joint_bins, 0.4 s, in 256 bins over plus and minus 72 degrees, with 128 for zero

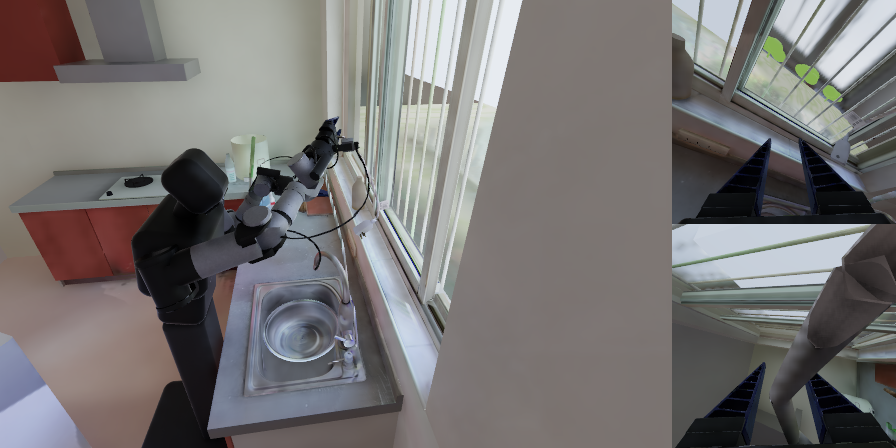R joints -117 -16 56 -51 -154 -5 -64, 512 310 736, 51 79 34, 19 29 -94, 53. L joints -11 37 37 -135 45 69 46, 474 376 422, 98 -1 -18, 10 -80 59, 42. Camera 381 -936 1048, 8 86 -51, 100 -10 0

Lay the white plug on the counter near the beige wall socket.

128 128 128 128 128 128 128 127 128 128 128 128 127 128 127 103
